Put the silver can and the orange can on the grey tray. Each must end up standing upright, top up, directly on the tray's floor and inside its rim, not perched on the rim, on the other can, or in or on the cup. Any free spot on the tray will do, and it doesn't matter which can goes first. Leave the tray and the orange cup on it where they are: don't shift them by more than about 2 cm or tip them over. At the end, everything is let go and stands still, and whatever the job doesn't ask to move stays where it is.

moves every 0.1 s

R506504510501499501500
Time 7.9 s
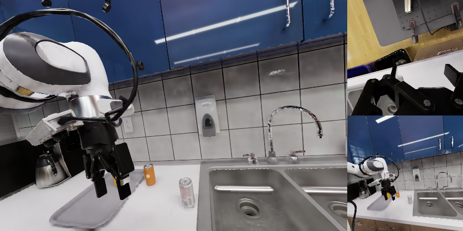C505 R461544315513597480417522550087e406451222

R512508519502497501500
R520512531502496502500
R526515538502494503500
R528514539502494504500
R531514541501494504500
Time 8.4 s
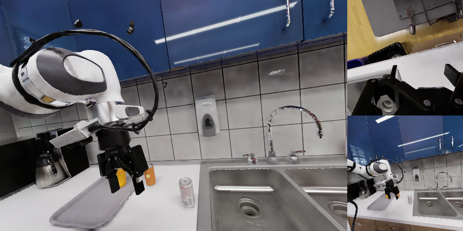C505 R466549325512598485414518548087e410447231

R532514543501494503500
R531513542501494503500
R532514543502493503500
R532515544502493503500
R529514543502493503500
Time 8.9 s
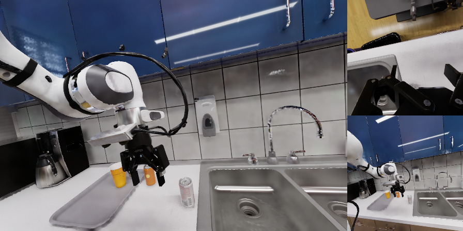C505 R475554337510599488411514543087e418442246

R528514544502493503500
R527515546503493504500
R526514545503494504500
R527515546503494504500
R528515547504494504500
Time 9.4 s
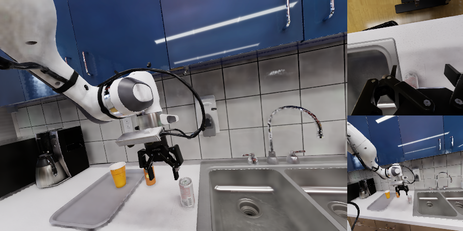C505 R485560351507599492407510536087e427441263

R527515546504494504500
R528515546504494504500
R527515546503494504500
R526514544503494504500
R521510535503495503500
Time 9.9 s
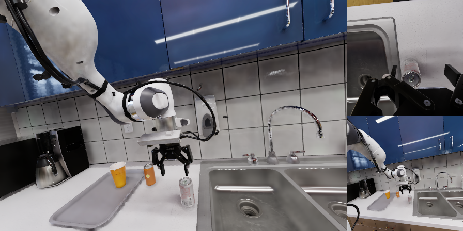C505 R493565364503600496405504530087e434444277

R519509531503496502500
R517507527503496502500
R516505525503497502500
R516504523503497501500
R515503520503497501500
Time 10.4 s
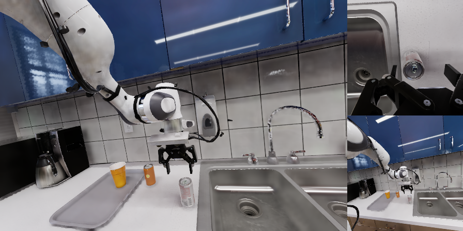C505 R497568371501600497404502527087e438447285

R513503518503498501500
R512503516503498501500
R512502515502498501500
R511502515502498501500
R510501514502498501500
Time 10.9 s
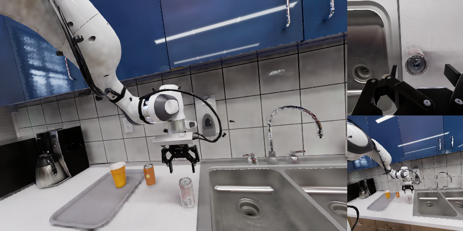C505 R500569374501600498403502525087e439448288

R508501511502498501500
R507500509
R505499507
R505498507
R504497506
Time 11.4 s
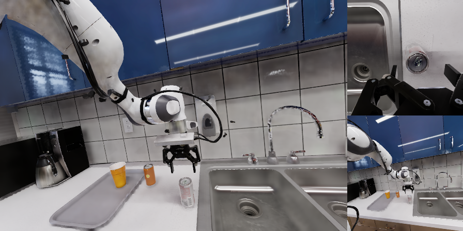C505 R501570376501600498403501524087e440449290

R504498506
R504498505
R503499504
R501500502
hold
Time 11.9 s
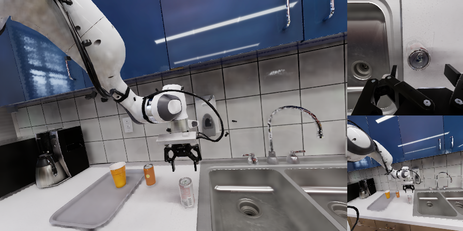C505 R502569377500600500403500524087e441449290

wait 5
R498514501
R496527502
R496537503
R496533501
R498530499
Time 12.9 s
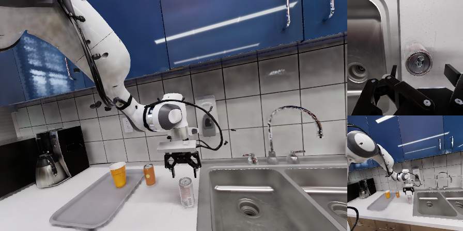C505 R501578379500600499403500523087e442452294

R499524498
R499520498
R498517498
R498515497
R498513497
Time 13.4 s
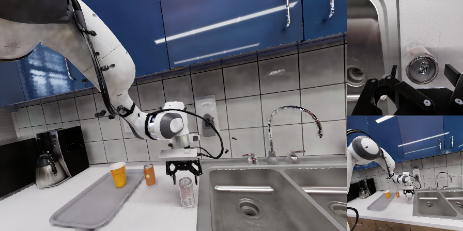C505 R501585379500600499403500524087e444454298

R498512497
R498511497
R498511497
R498510497
R498507497
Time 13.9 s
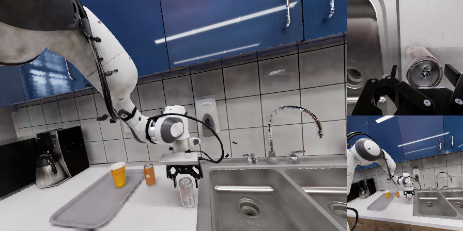C505 R501589379500600499403500524087e445456300

R497504497
R497502497
R497501497
R498501497
R498500497
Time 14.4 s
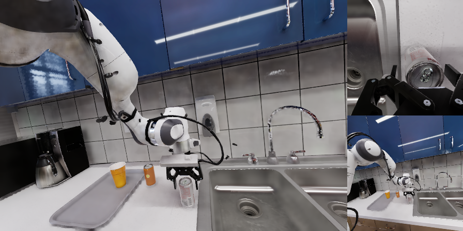C505 R501590379500600499403500524087e445456300

R498498498
R499497498
R499497499
R499497499
R499497499
R499498499
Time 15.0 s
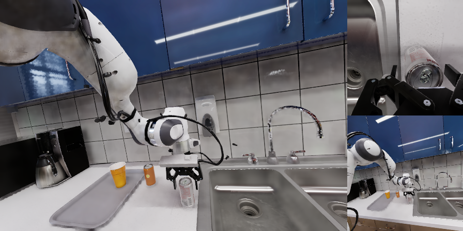C505 R501590378500600500403500524087e445455300

hold
hold
hold
hold
hold
R500500500500500500460
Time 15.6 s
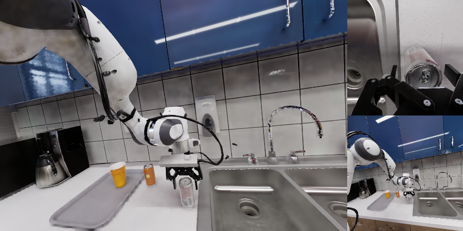C505 R501589378500600500403500524085e445455299

R500500500500500500460
R500500500500500500460
R500500500500500500460
R500500500500500500460
R500500500500500500460
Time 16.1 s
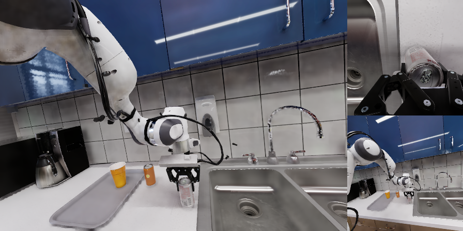C505 R501589378500600500403500524059e445455299

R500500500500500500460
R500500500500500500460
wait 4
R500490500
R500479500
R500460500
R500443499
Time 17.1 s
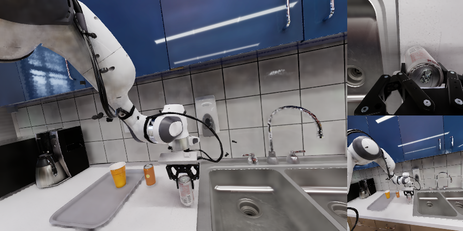C505 R501585379500600501403500524058e444454297

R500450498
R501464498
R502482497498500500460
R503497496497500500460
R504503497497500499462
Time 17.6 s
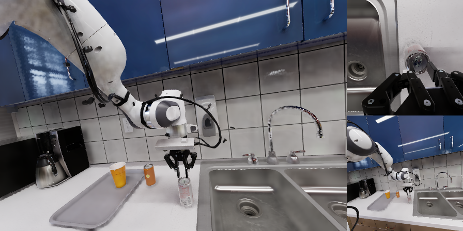C505 R500574378499600502403499523026e441450291

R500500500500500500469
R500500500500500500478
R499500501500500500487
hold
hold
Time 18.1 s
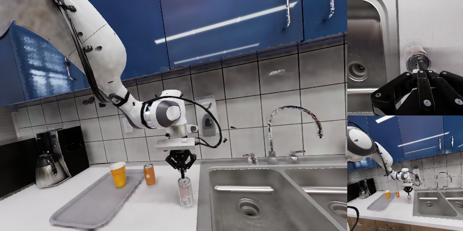C505 R500574378499600501403499523000e441450291

hold
R499500503500501500540
R499500505499501499540
R499500505499501499540
R500500504499502499540
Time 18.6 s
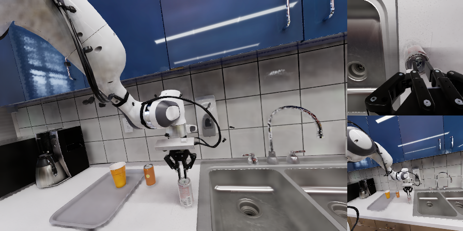C505 R499574378500600501403500522024e441450291

R501500504499502500540
R502500503500502500540
R502500504500502500540
R502500504500502500540
R502500503500502500532
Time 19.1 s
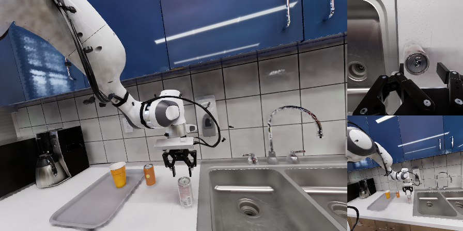C505 R499573378500600501403500523068e441450291

R502501502500501500523
R501501502500500500514
R501501501500500500505
hold
hold
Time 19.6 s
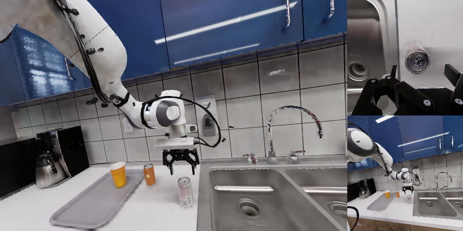C505 R500574379500600500403500524087e441451292

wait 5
R499511499
R499521499
R500522500
R500525501
R501524503
R500523503
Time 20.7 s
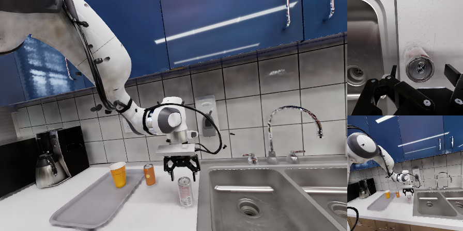C505 R500581378499600498403500524087e443452296

R500520503
R499517503
R499515503
R498513503503500500500
R498513503503500500500
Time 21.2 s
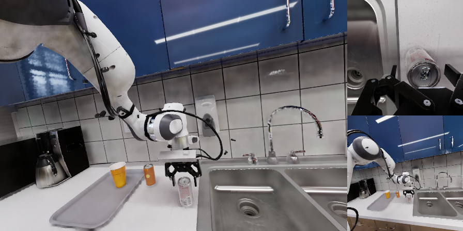C505 R500586378500600497403500524087e444454298

R498513503503500500500
R497511504504500500500
R497508504504500500500
R497505504504500500500
R497503503504500500500
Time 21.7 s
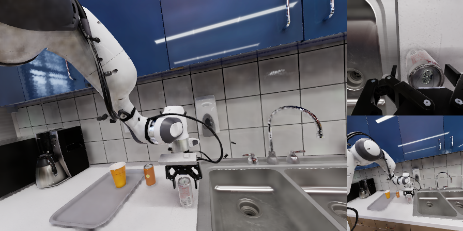C505 R500589378500600497403501524087e445455300

R497502503503500500500
R496502503503500500500
R496502502
R497502500
hold
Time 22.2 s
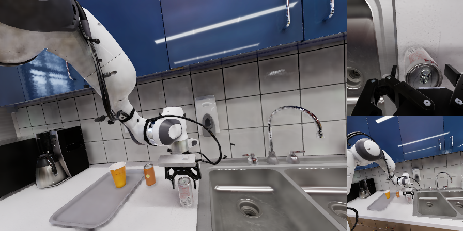C505 R499589379500600500403500524087e444455300

hold
hold
R500498500
R500498500
R499498500
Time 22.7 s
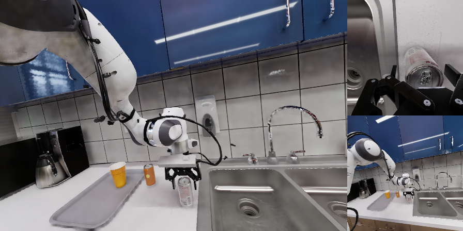C505 R500590379500600500403500524087e445455300

R500498500
R500498500
R500498500
hold
hold
hold
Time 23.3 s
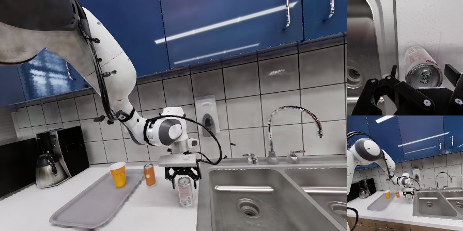C505 R500589379500600500403500524087e445455299

R499500499500500501460
R499500499500500501460
R500500499500500500460
R500500499500500500460
R499500499500500500460
